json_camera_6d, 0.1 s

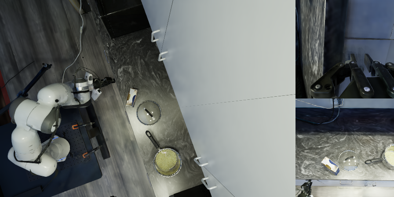R -243 -128 1484, 83 -19 52, -45 32 83, 25. Camera 1404, 0 -6 -100
{"arm": {"position": [-0.243, -0.128, 1.484], "rotation": [0.321, 0.930, -0.179, -0.454, 0.317, 0.833], "gripper": 0.025}}

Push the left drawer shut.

{"arm": {"position": [-0.238, -0.134, 1.493], "rotation": [0.337, 0.920, -0.199, -0.457, 0.344, 0.820], "gripper": 0.025}}
